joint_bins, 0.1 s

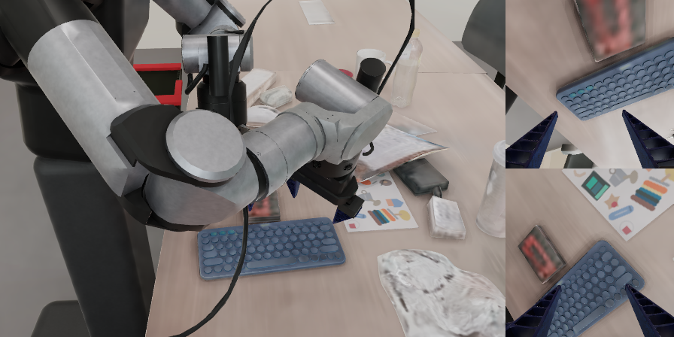R joints -49 -46 43 -94 -75 77 -96, 369 -103 93, 1 42 -91, 78 -57 -26, 86. L joints -48 23 -64 -117 44 88 -72, 206 -73 81, 3 -25 -97, 95 -30 11, 89. Camera 233 -767 647, 2 82 -57, 100 -4 -1

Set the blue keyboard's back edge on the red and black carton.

124 136 131 142 128 125 111 209 130 124 122 131 123 119 134 214
